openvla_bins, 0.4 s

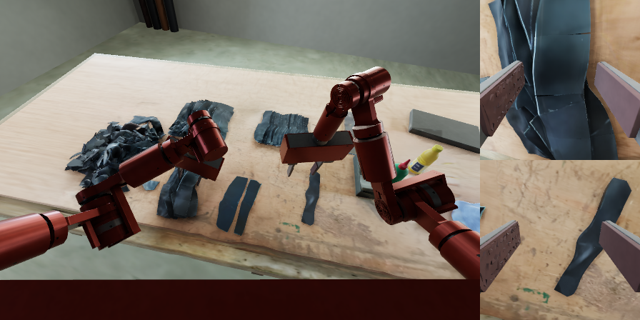R 189 35 640, -1 50 86, 100 -6 4, 68. L -168 61 693, -27 48 83, 92 38 9, 58. Base. Head 0 52. Camera 616, 0 -63 -78

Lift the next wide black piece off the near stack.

128 128 128 128 128 128 185 125 132 136 128 128 129 100 128 128 128 128 128
